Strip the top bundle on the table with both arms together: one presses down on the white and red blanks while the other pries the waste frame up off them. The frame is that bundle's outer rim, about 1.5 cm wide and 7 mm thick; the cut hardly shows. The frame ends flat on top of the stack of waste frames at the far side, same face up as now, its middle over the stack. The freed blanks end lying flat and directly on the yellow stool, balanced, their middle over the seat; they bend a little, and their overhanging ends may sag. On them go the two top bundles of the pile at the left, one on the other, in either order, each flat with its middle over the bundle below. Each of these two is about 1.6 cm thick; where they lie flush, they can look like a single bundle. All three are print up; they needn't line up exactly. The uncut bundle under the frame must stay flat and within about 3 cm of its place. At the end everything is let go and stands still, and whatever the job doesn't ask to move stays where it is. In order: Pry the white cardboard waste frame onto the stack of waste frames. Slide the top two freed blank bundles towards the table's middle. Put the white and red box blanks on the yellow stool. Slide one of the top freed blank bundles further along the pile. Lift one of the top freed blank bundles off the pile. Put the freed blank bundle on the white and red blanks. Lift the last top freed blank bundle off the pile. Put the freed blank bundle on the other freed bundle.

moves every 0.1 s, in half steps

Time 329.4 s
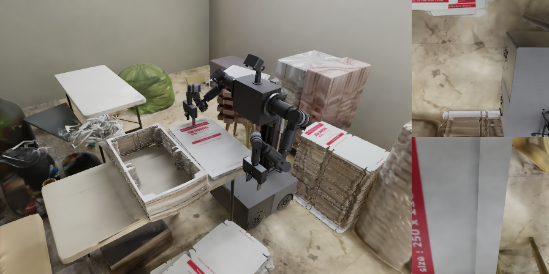C534 R465786731501600504446498584086e478755773 L569785547504600502443501582086e612755556

R471492497501500506500 L473498511500500507460
R443482488502500511500 L450496524501502516460
R404470485510502517500 L421492545509504516460
R370462484518502520500e437420479 L400490565515504510460e448478508
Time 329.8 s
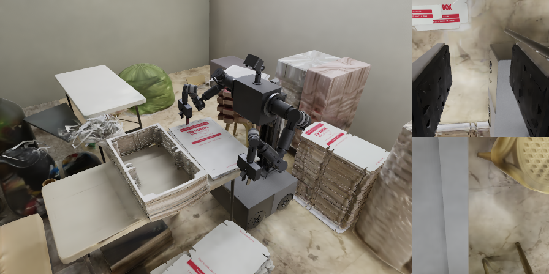C534 R449782730492599511448486584086e472748770 L555784554494600506444492582025e606754559

R355462488519500525500e443416480 L399486584517506511468e448478513
R350464492517496529500 L407486594518508512483
R351474502518490534500 L419488604520510514500
R350482514517486538500 L429488611520510514500
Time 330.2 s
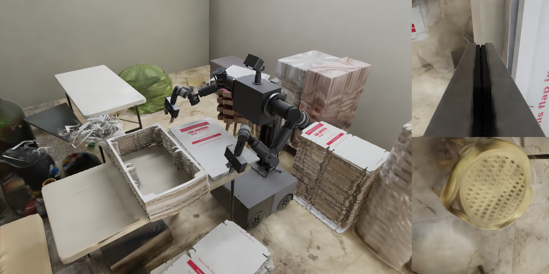C534 R416777731468591525450461577086e464735769 L535780574484597520450474583000e596752566

R372512546522474539500 L437490620521510512500
R391536571526464540500 L446488625521510512500
R446562589527462528460 L456490628521510512500
R493578595528462519460 L462492629522510510500
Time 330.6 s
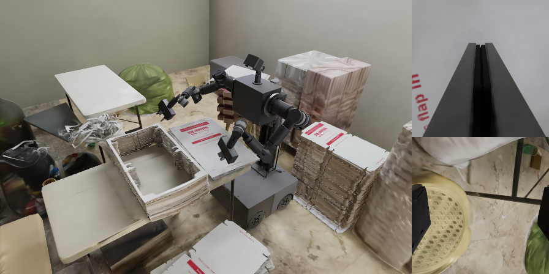C534 R398786748440574530446435553056e469736786 L523777601476590537459457580000e589754577

R529588600530466509469 L465494633522510510500e492508529
R549590599529468503481e548478603 L465496633520510509500e495506518
R564590595529470500494e542468587 L468504628522508507500
R572590593531472497500 L467506630522506507500
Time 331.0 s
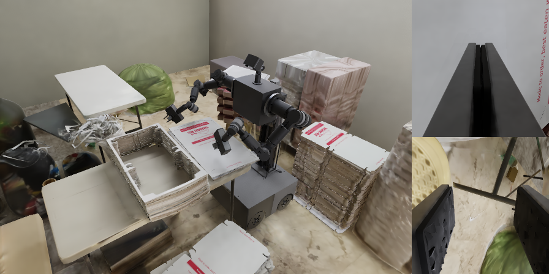C534 R408805770430565531439424522033e480734807 L514776629471580552468441574000e588756585

R577586589531470497500 L468512628521504505500e496510531
R582582585531470497500 L470518625522504503500e498508521
R588574580530470499500 L481522591515502503500
R592568570527468499500 L490520564510500500500
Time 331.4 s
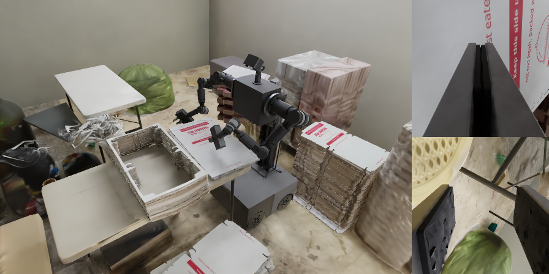C534 R426822789424558529437423489033e488732816 L508779652469572563471430566000e587758591

R595554560525464503500 L498512535e500496483
R600542552523464506500 L503506509e499488458
R606522533517462507500 L506506499
R611508518512458508500 L504506501
